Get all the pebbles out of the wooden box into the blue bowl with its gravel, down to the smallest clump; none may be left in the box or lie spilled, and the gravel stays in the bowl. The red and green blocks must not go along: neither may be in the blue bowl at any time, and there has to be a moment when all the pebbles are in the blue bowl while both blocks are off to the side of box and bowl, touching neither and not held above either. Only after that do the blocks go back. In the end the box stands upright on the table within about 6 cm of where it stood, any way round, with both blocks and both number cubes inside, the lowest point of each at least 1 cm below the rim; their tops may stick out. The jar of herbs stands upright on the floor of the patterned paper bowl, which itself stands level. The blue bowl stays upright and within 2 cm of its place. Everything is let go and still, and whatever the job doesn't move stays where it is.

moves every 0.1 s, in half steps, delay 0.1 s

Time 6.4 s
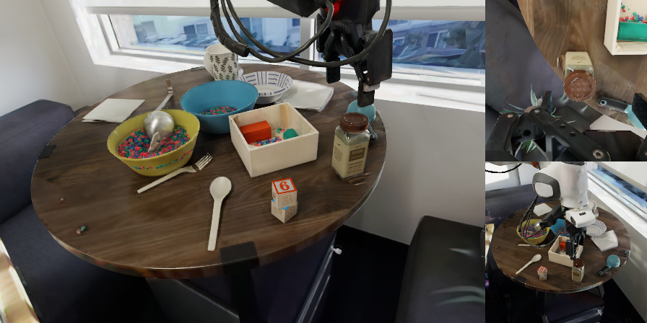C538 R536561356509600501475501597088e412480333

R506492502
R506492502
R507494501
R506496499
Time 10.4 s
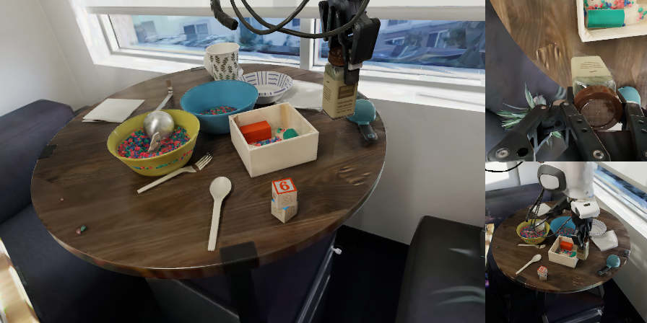C538 R536556367510599505484496599044e413481336

R469486549492510504490
R466484550492512504490
R462484561492512504490
R467484548492510501490
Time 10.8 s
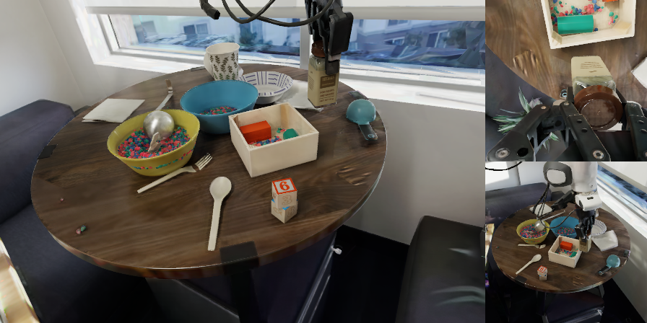C538 R531557379509599505489496599044e411481340

R466482552492510501490
R465482557492512501490
R463482563492512501490
R460482573492514501490
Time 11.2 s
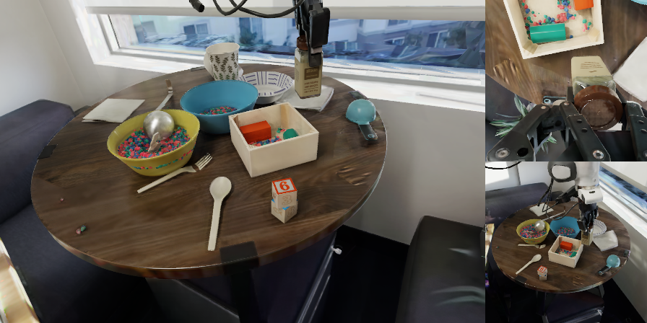C538 R527557390509599504493496600044e409481343

R461482576492514501490
R462480577492514501490
R475480551492510501490
R479482552492510501490
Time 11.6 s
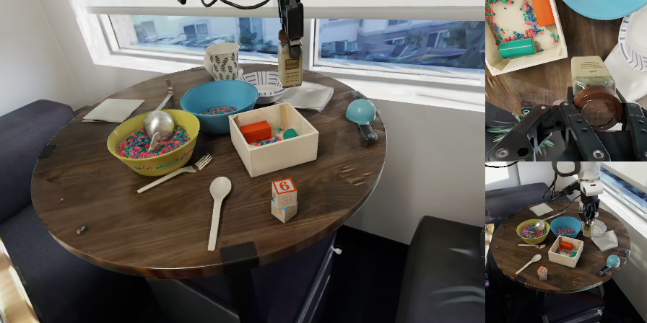C538 R520556403509600504498496600044e406481347

R481484556492512501490
R478488569490514500490
R487490556490510500490
R486494560490510500490
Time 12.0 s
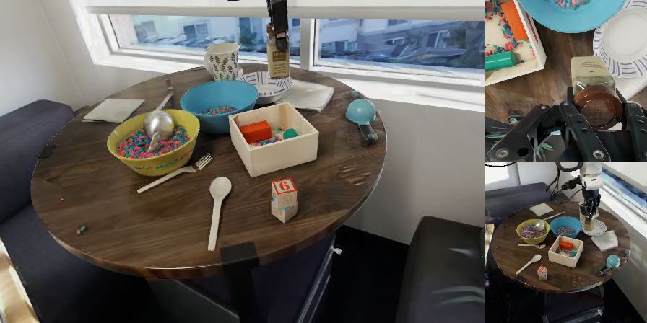C538 R515556413508600504502496600044e406482350

R485496562490510500490
R481498569490512500490
R480514574490512497490
R480530574490510497490
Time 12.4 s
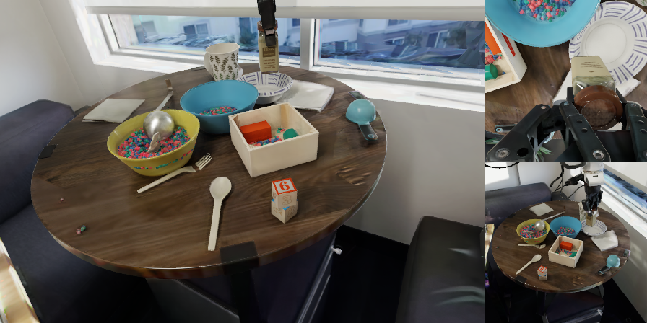C538 R511557424507600504506496600044e406486355

R485534562490508497490
R494546546490506497490
R504550531492504497490
R511548521494504495490
